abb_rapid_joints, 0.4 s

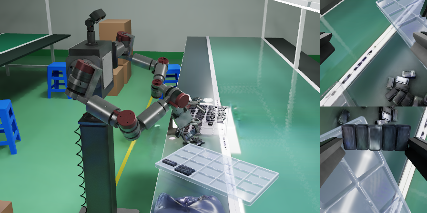R joints 156 -52 -125 -77 74 86 -79, 504 -188 97, 29 49 -82, 78 37 50, 69. L joints 15 84 18 -80 6 51 -84, 544 -70 151, 73 -57 -36, -68 -63 -37, 83. Camera 518 -1835 856, -10 93 -34, 99 11 0
T_ROB_R: MoveAbsJ [156.1,-52.3,-124.9,-77.3,73.8,85.6,-79.1], vmax, fine, tool0;
T_ROB_R: g_MoveTo 69.3;
T_ROB_L: MoveAbsJ [15.1,83.7,18.4,-79.5,5.6,51.0,-83.8], vmax, fine, tool0;
T_ROB_L: g_MoveTo 82.6;

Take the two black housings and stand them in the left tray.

T_ROB_R: g_MoveTo 63.9;
T_ROB_L: MoveAbsJ [12.5,88.8,29.1,-75.2,16.2,41.4,-85.4], vmax, fine, tool0;
